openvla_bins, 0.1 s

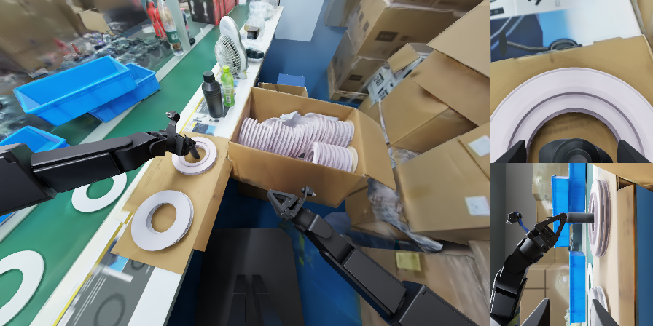R 89 106 463, -75 -56 34, 0 51 86, 25. L -230 -87 551, 29 -20 94, 91 36 -20, 56. Base. Camera 543, 0 -50 -87

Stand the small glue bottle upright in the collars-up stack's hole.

128 128 128 128 128 128 66 128 128 128 128 128 128 147 128 128 128
